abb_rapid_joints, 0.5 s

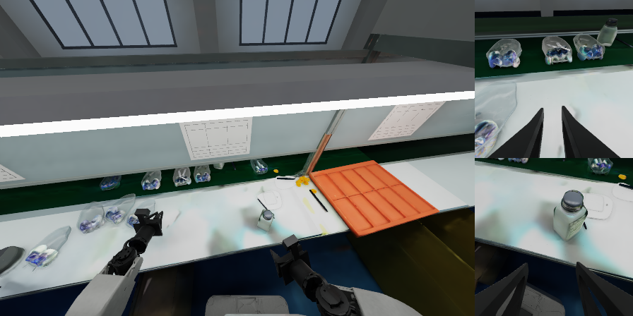R joints 3 -62 58 142 -54 -20 -51, 295 -96 136, 71 32 -62, 41 -91 0, 59. L joints -37 32 13 -117 36 15 -5, 441 422 100, 92 2 -38, 2 -100 1, 22. Torso joints -297. Base. Camera 158 60 740, 71 0 -70, 0 -100 0
T_ROB_R: MoveAbsJ [3.1,-61.7,58.1,142.4,-54.0,-20.2,-51.0], vmax, fine, tool0;
T_ROB_R: g_MoveTo 58.9;
T_ROB_L: MoveAbsJ [-37.0,32.0,12.9,-117.1,36.1,15.0,-5.5], vmax, fine, tool0;
T_ROB_L: g_MoveTo 21.5;
Set_torso [-297.5];
Set_base [0.0,0.0,0.0];

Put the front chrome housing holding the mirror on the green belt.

T_ROB_R: g_MoveTo 58.3;
T_ROB_L: MoveAbsJ [-38.1,30.7,13.4,-117.9,34.7,14.3,-5.8], vmax, fine, tool0;
T_ROB_L: g_MoveTo 22.7;
